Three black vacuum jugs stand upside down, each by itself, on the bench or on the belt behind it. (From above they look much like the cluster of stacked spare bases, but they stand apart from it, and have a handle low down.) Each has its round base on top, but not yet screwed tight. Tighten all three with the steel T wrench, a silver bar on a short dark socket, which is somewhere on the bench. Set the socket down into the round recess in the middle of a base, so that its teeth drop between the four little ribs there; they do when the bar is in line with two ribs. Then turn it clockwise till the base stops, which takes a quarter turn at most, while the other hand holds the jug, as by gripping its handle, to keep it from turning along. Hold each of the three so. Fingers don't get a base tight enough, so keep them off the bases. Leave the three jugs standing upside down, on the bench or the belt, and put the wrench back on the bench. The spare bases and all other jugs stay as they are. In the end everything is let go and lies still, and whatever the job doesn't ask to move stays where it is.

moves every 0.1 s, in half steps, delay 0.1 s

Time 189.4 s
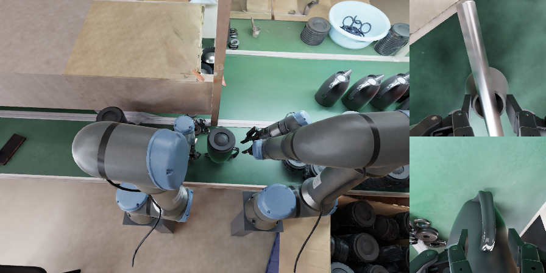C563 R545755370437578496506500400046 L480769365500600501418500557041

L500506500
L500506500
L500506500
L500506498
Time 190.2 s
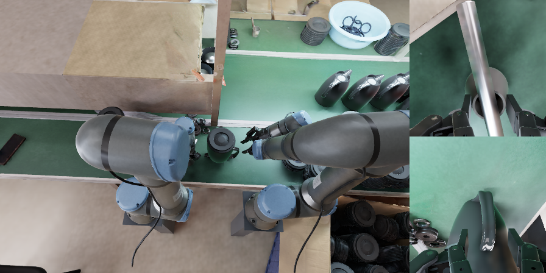C563 R545755370437578496506500400046 L480771365500600501418500557041

hold
hold
L500500500500500500523
L500498500500500500523
L500486500500500500523
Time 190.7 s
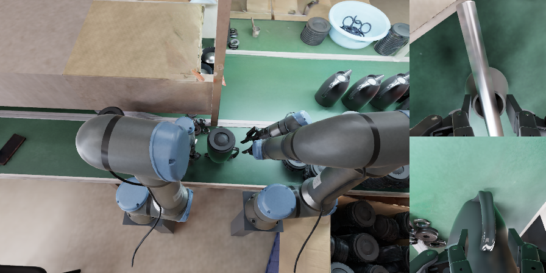C563 R545755370437578496506500400046 L480771365500600501418500557045

L500474500500500500516
L500466500
L500466500
L500470500
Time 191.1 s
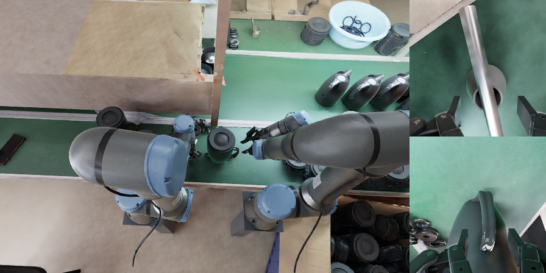C563 R545755370437578496506500400046 L480766365500600501418500557064

L500470500
L500470500
L500466500
L500466500
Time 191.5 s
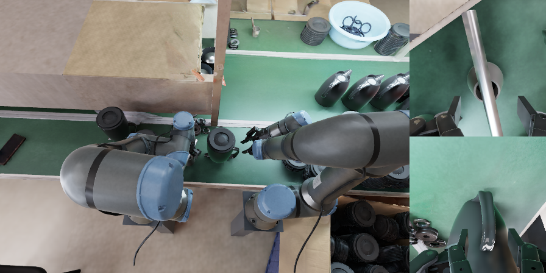C563 R545755370437578496506500400046 L480761365500600501418500557064

L500466500
L500478500
L500492500
hold
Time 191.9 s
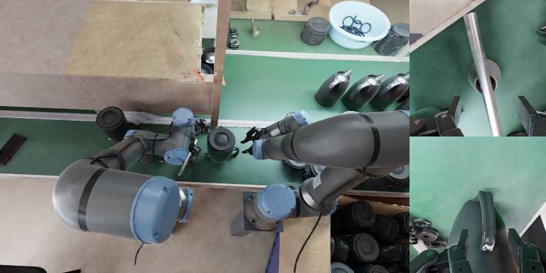C563 R545755370437578496506500400046 L480756365500600501418500557064

hold
hold
hold
hold
